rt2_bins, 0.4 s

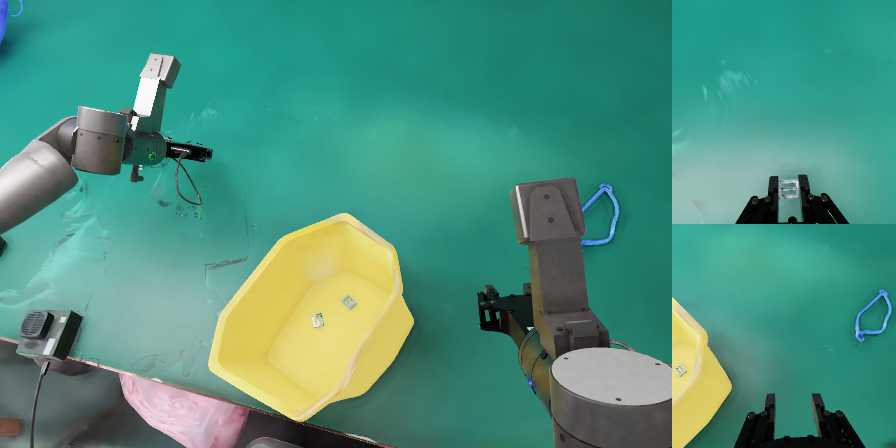R 408 -229 186, 62 18 -77, 28 -96 0, 34. L 632 325 44, 58 -2 -82, -5 -100 -1, 18. Camera 185 -166 706, 45 26 -86, 27 -95 -14

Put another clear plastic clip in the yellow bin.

0 128 128 128 128 128 128 131 121 119 134 128 128 125 255
